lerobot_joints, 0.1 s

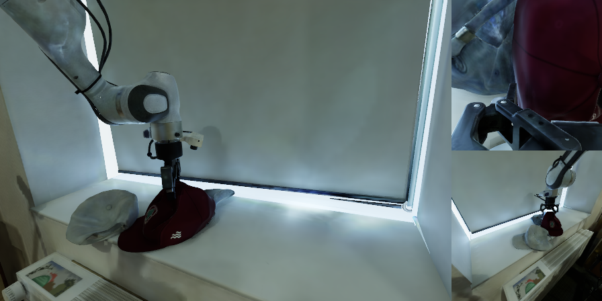R joints -3 29 -7 -110 5 138 -124, 614 -108 90, -2 -1 -100, -94 -34 2, 88. Camera 69 -460 362, 92 31 -23, 30 -95 -7
{"j1.pos": -3.0, "j2.pos": 28.6, "j3.pos": -7.1, "j4.pos": -109.6, "j5.pos": 4.7, "j6.pos": 137.7, "j7.pos": -124.0, "grip.pos": 100}

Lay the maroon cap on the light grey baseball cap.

{"j1.pos": -3.8, "j2.pos": 29.1, "j3.pos": -6.3, "j4.pos": -110.8, "j5.pos": 5.9, "j6.pos": 140.0, "j7.pos": -124.7, "grip.pos": 100}
